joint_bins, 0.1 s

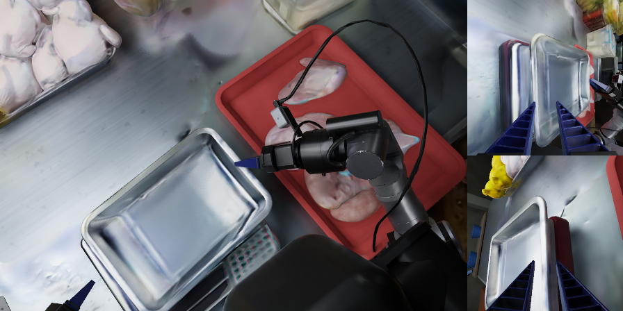R joints 0 -25 -19 -134 -70 80 -60, 362 -169 150, 62 60 -51, 1 -66 -76, 32. L joints 4 55 31 -126 102 79 57, 325 230 212, 43 -68 -60, 2 -66 76, 32. Camera 141 23 1026, 26 -20 -94, -61 -79 0

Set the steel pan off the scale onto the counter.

128 129 129 128 129 128 128 76 128 128 128 128 128 128 128 80
